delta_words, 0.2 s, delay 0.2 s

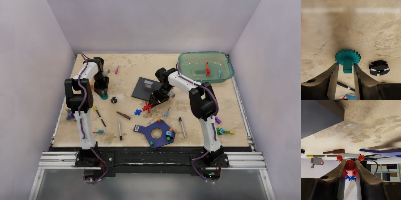R 8 895 457, -38 88 -27, 58 1 -81, 18. L -297 928 555, 0 100 0, 100 0 -1, 28. Camera 954, 0 87 48, 100 0 0

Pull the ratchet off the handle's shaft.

R up 2 tipaway 0 close 18 L left 1 up 13 tipaway 0
